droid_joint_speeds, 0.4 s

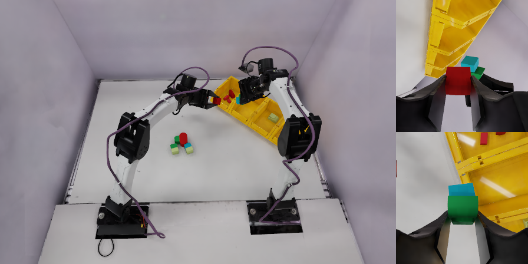R joints 4 114 106 -52 -20 -17, 462 -219 169, 44 38 -81, 49 -86 -14, 31. L joints -32 128 108 -22 22 -102, 466 -86 162, 40 -67 -62, 71 -20 68, 31. Camera -171 6 947, 51 -1 -86, -2 -100 0

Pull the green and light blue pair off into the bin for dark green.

[-0.01, 0.47, 0.14, 0.36, 0.44, -0.49, 1.00, -0.01, -0.01, -0.01, 0.00, -0.03, -0.01, 1.00]
